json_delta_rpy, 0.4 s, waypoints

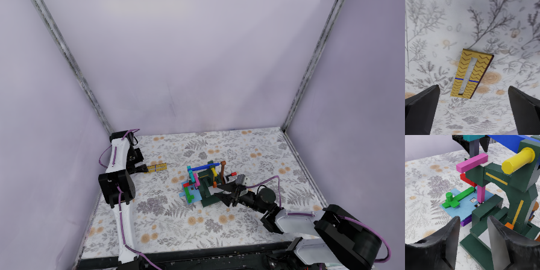R 254 -31 173, 48 87 9, 88 -48 1, 36. L 498 349 62, 0 0 -100, 92 40 0, 87. Camera -95 53 879, 70 -5 -72, -9 -100 -2

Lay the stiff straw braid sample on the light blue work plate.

{"right": {"position": {"x": -0.1, "y": 0.0, "z": -0.3}, "rotation": {"roll": -0.1, "pitch": 0.0, "yaw": 0.0}}, "left": {"position": {"x": 1.1, "y": -17.8, "z": 21.9}, "rotation": {"roll": -9.1, "pitch": -4.1, "yaw": -0.2}, "grip": 1.00}}
